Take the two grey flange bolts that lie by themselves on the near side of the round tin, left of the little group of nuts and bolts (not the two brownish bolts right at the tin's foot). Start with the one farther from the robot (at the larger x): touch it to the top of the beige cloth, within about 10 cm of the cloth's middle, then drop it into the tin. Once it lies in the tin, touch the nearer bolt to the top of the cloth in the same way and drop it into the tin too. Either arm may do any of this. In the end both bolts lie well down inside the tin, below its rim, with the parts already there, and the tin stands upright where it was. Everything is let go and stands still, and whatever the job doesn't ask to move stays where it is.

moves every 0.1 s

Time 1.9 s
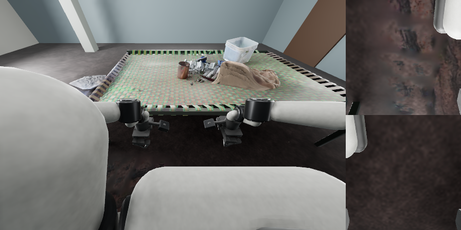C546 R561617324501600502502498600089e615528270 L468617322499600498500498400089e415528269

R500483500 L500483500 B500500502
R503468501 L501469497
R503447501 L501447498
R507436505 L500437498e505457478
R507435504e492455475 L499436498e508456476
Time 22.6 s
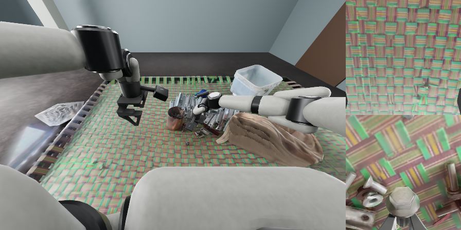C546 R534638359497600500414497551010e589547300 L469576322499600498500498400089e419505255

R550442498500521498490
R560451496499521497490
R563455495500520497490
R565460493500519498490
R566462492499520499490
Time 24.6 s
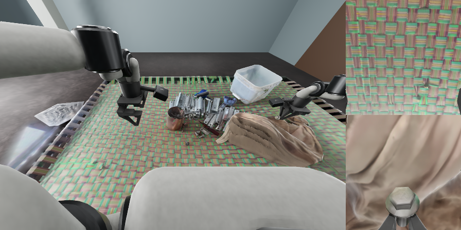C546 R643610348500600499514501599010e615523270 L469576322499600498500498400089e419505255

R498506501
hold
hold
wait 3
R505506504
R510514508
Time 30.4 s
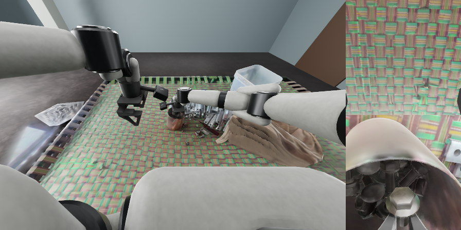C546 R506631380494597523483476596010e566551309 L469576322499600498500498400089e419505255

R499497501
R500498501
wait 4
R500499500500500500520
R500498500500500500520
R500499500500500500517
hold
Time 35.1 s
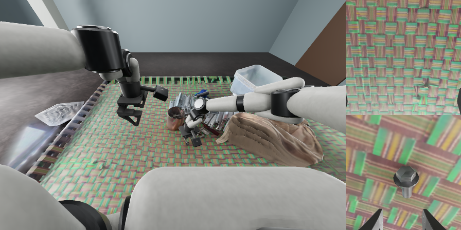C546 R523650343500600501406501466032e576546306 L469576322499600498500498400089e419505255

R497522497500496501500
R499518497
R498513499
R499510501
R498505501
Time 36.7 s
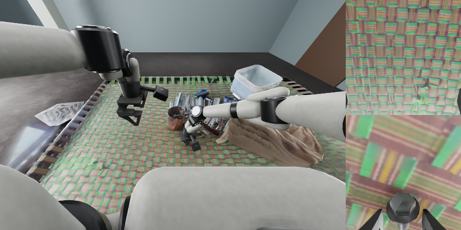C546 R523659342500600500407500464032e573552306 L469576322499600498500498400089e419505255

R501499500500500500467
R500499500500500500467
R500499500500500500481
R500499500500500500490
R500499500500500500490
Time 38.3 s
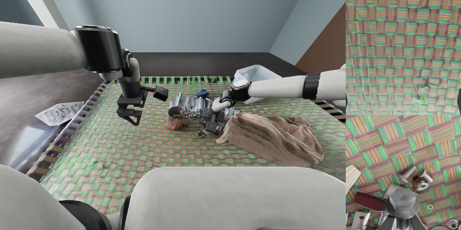C546 R552619343499600499408499540010e600521287 L469576322499600498500498400089e419505255

R567468506500527499490
R567469506501527499490
R569473506501527499490
R570477506500527499490
R573482506500528499490
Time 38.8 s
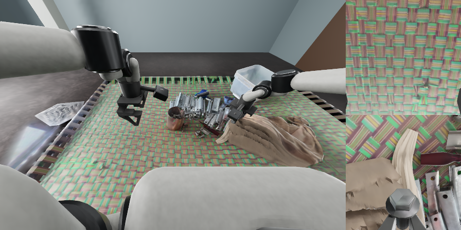C546 R584608345499600498436501576010e608514273 L469576322499600498500498400089e419505255

R572485506501527499490
R572491504500527499490
R572495504500527499490
R571500502499525500490
R570501501499523500490
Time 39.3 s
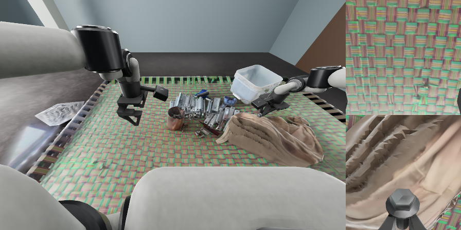C546 R619604350500600500476500597010e610515269 L469576322499600498500498400089e419505255

R567503502500521500490
R562506501499520500490
R547511500499519501490
R529515502499518501490e502517512
R511519503499510501490
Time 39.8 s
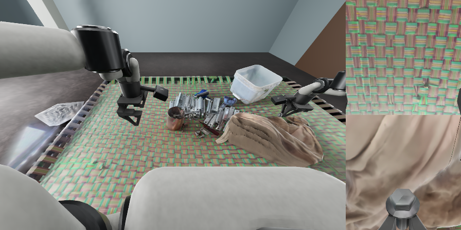C546 R645606351501600501511499599010e611522274 L469576322499600498500498400089e419505255

R504521501499503501490
R501513500
R500506500
R498499503
R499496504
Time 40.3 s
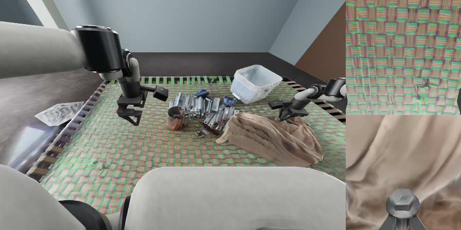C546 R646613349499600498512502599010e612525276 L469576322499600498500498400089e419505255

R499497503
R499497503
R499497502
R499498502
hold
hold
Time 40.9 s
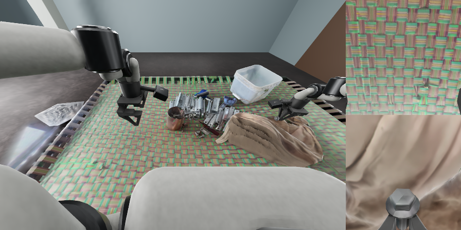C546 R646613350500600498512502599010e611525276 L469576322499600498500498400089e419505255

hold
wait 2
R501510499
R501521498
R499523498
R497524496
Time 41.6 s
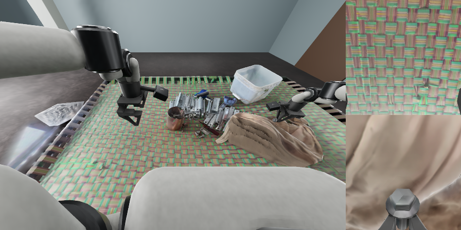C546 R646618350500600500512500599010e611528277 L469576322499600498500498400089e419505255

R498516498
R499510499
R500505499
R499503499
R499502499
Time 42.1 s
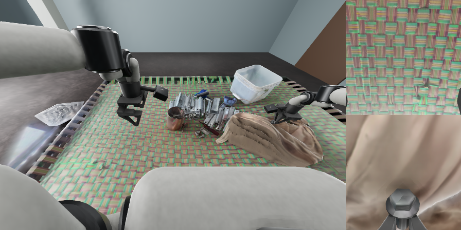C546 R646621351500600500512500599010e611530278 L469576322499600498500498400089e419505255

R499502499
R499502499
R499502499
R499501499
hold
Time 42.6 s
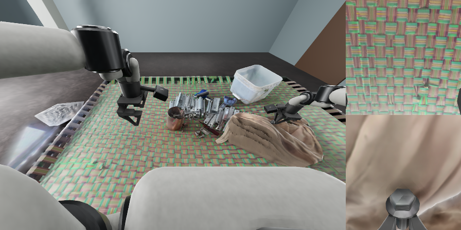C546 R646621351500600500512500599010e611530278 L469576322499600498500498400089e419505255

hold
hold
R499484499500499500490
R498467499501498500490
R482453503503496500490
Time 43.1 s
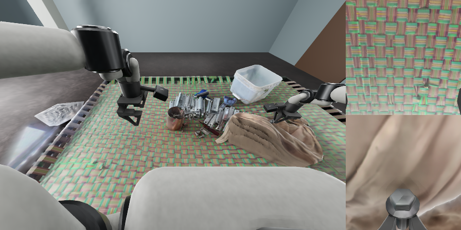C546 R642617351499600500508500600010e611527277 L469576322499600498500498400089e419505255

R471444507505497500490
R454458509505497500490
R444475509505498500490
R437489509504497500490
R436494509504497500490
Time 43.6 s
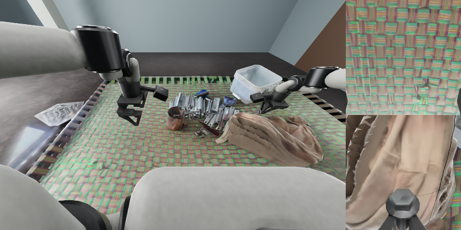C546 R616604354499600505502495600010e611516270 L469576322499600498500498400089e419505255

R437495511504497500490
R433494514504496501490
R430496514504496501490
R431498511504496500490
R432501510504496500490
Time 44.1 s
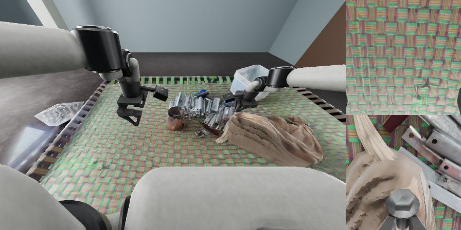C546 R584605359498599511497489599010e607516276 L469576322499600498500498400089e419505255

R431500511504496501490e489510524
R431501511504496501490e487513527
R431502511503496501490
R431504510503496500490
R429505509503496501490
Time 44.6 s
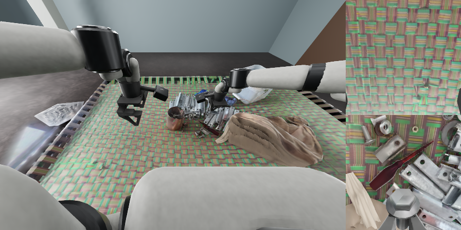C546 R551607363497599516491484598010e597522290 L469576322499600498500498400089e419505255

R428502511504495501490
R430502511503496501490
R433507512504496500490
R432510512504496501490
R442525512503496501490
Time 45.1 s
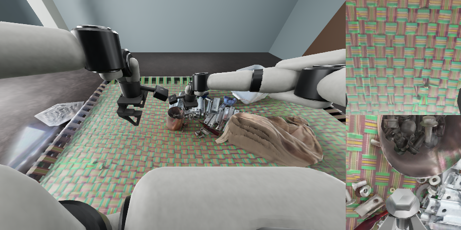C546 R517612369495598521484478596010e580532304 L469576322499600498500498400089e419505255

R453535514502498501490
R474539511
R486535508
R494525507
R498519507
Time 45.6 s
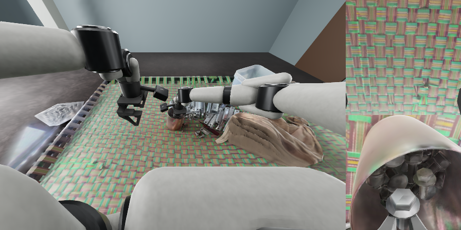C546 R508630374495597522483478596010e568544309 L469576322499600498500498400089e419505255

R499508505
R499500503
R500496502
R500496503
R501496503
R500496503
R500497502
R500498501
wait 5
R501499500500500500520
R500499500500500500520
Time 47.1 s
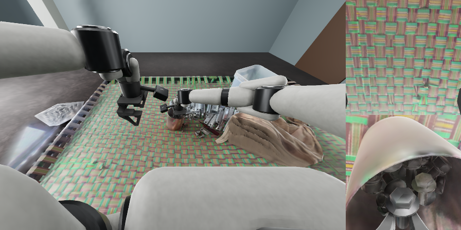C546 R507631374494597522483477596019e567546309 L469576322499600498500498400089e419505255

R501499501500500500517
hold
hold
hold
hold
R501482497
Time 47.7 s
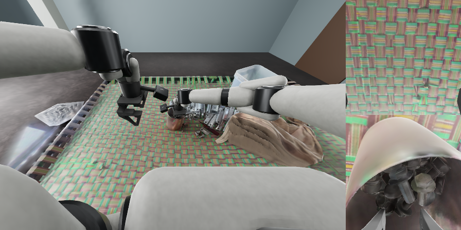C546 R507631374494597522483477596028e567545309 L469576322499600498500498400089e419505255

R502465495
R502454496
R509457499
R510468498
R506474497
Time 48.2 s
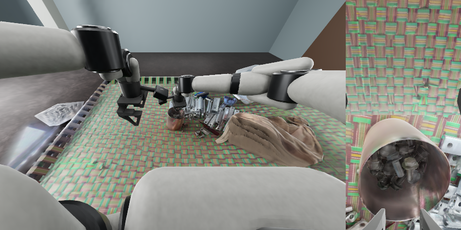C546 R506613372493597523482476595028e571535308 L469576322499600498500498400089e419505255

R504486498
R504495499
R505500499
R505500498
R504500498
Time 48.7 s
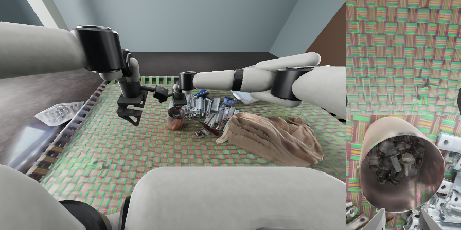C546 R507610372493597523482476595028e571533308 L469576322499600498500498400089e419505255

R503501498
R503501499
R502500500
hold
hold
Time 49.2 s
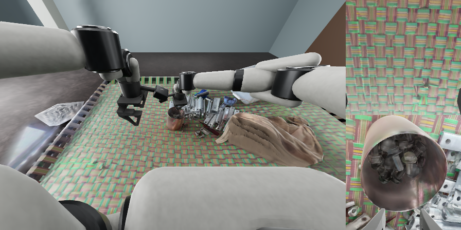C546 R507610372493597523482476596028e572533308 L469576322499600498500498400089e419505255

hold
hold
hold
hold
hold
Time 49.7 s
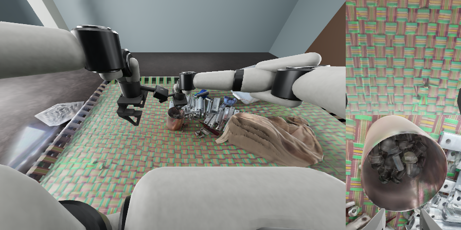C546 R507611372493597523482477596028e572533308 L469576322499600498500498400089e419505255

hold
hold
hold
hold
hold
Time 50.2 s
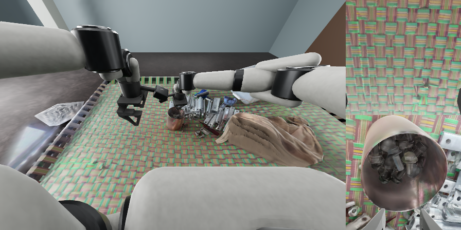C546 R507611372493597523482477596028e572533308 L469576322499600498500498400089e419505255

done
